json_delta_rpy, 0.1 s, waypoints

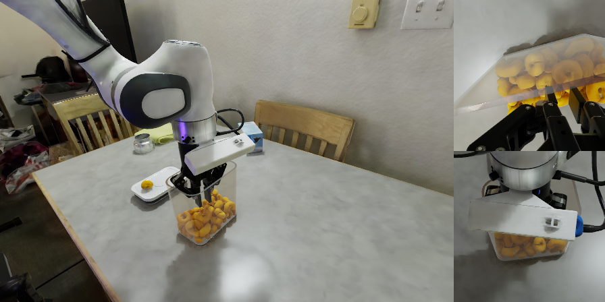R 559 -55 81, 1 2 -100, -98 20 -1, 22. Camera 273 -428 451, 63 62 -46, 68 -73 -6

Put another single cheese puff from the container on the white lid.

{"arm": {"position": {"x": 6.7, "y": 3.1, "z": -11.7}, "rotation": {"roll": 1.3, "pitch": -0.1, "yaw": -0.5}, "grip": 0.25}}
